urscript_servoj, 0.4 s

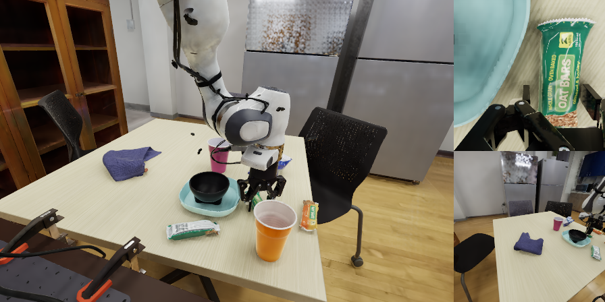R joints -11 53 -15 -106 29 156 99, 534 -280 11, 0 0 -100, 54 -84 0, 59. Camera 1 -341 440, 86 27 -43, 32 -95 4
servoj([-0.1911, 0.9287, -0.2640, -1.8492, 0.5002, 2.7202, 1.7326])
rq_move(83)

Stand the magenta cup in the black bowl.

servoj([-0.1492, 0.8179, -0.3110, -1.8459, 0.4911, 2.5556, 1.8421])
rq_move(81)
